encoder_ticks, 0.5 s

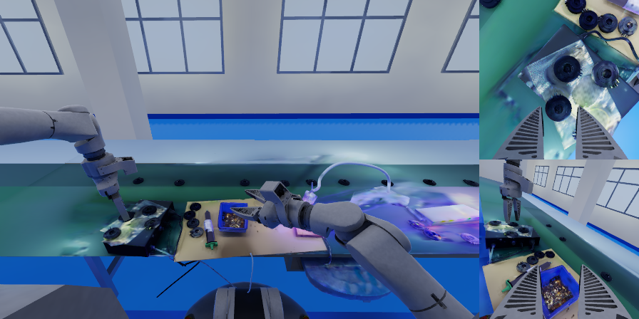R joints -92 -30 -16 -134 0 -38 29, 274 21 170, 66 66 -36, 75 -59 30, 73. L joints -11 58 113 -65 -29 40 -67, 309 464 92, 4 -6 -100, -79 -61 1, 63. Base. Camera -243 25 602, 89 0 -46, 0 -100 0
1000,1708,1864,521,2046,1618,2377,73,1927,2705,3330,1310,1714,2498,1291,63,0,0,2048

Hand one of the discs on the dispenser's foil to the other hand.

1000,1708,1864,521,2046,1618,2377,73,1935,2699,3333,1320,1706,2489,1304,63,0,0,2048
